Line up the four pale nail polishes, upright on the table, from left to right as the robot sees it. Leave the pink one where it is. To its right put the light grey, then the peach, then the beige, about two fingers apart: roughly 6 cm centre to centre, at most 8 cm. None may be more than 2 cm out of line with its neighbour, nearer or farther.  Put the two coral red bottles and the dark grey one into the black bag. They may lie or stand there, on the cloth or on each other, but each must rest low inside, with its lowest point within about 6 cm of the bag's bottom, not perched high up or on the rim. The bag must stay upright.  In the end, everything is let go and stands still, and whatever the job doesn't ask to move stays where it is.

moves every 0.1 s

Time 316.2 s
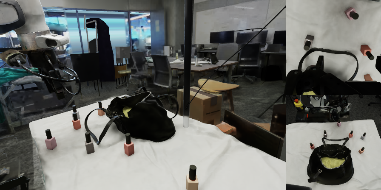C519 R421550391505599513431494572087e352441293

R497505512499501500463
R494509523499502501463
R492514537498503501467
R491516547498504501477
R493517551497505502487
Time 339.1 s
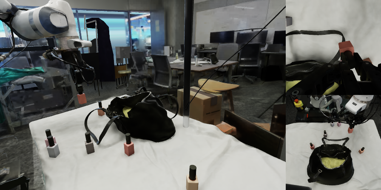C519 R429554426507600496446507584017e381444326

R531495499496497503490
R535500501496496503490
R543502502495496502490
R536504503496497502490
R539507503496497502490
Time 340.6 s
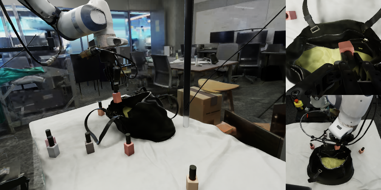C519 R469555424511599489445516582017e398453336

R537518501496496502490
R536523500496496502490
R537528499496497501490
R541532498495497501490
R532527499496497501490
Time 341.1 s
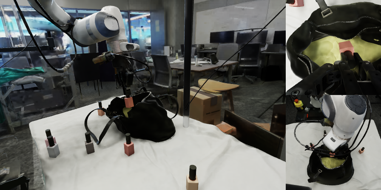C519 R481562423513598486445519581017e405459340

R526531499497497502490
R520532499497496502490
R517532499498496502490
R516531499499496501490
R514524500499497501490
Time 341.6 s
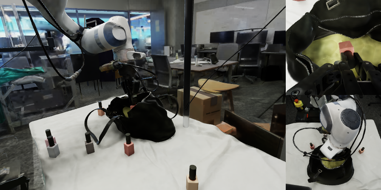C519 R486571422512598483445521581017e409464343

R512522500500497501490
R510519501500497501490
R509519501500497501490
R509519500500497501490
R509520500500497501490
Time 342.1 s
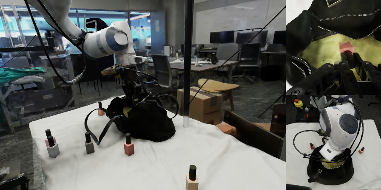C519 R487575421512598483445521581017e411466344

R509520500500497501490
R508520499500497501490
R508517500500497501490
R507514500500497501490
R507511500500497501490
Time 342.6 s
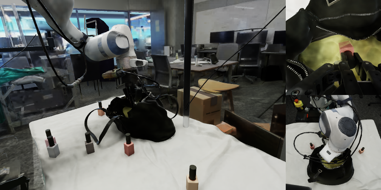C519 R488578421512598483445521580017e412467345

R506509500500497501490
R506509500500497501490
R506509500500497501490
R506509501
R505507501
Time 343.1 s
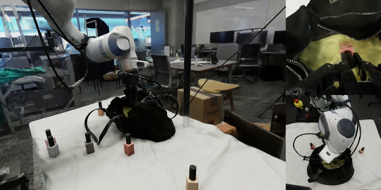C519 R489579421512598483443521579017e413468345

R503504502
R501501502
hold
hold
R498499500
R498499500
R498499500
R498499500
R498500500
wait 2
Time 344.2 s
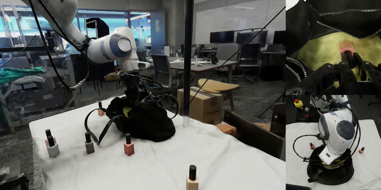C519 R490580421512598483442521579017e413469346

hold
hold
R499499499500500500525
R499499499500500500525
R499499499500500500524
R499499499500500500516
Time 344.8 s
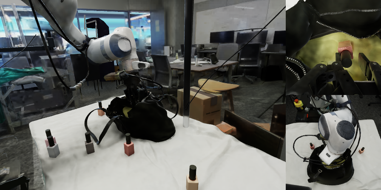C519 R490580422512598483442521579039e413469345

R498488499500500500506
R496476499
R493460491501500501500
R490447482502500502500
R488449469503500503500
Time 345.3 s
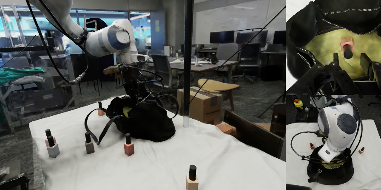C519 R490571421513598484442521579042e411465343

R485457457504501505500
R482468451504501506500
R481479447504500506500
R480485447505500506500
R481489449506500505500
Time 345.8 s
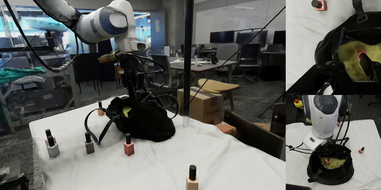C519 R489559405508599487442516580042e404455332

R482493450507500504500
R483495449507499503500
R484497450507499503500
R485506452507500503500
R486514454507500503500
